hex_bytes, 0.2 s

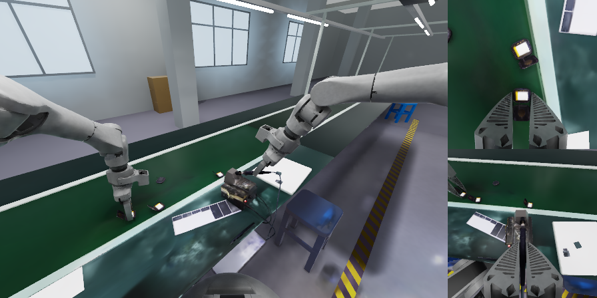R 142 442 564, -32 90 29, 67 0 74, 14. L -418 608 488, -10 99 -6, 47 -1 -88, 46. Base. Camera 634, 0 50 87, 100 0 0

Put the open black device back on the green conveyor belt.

8147FB81A800800800ED38477F881B80F82180CA76800800800
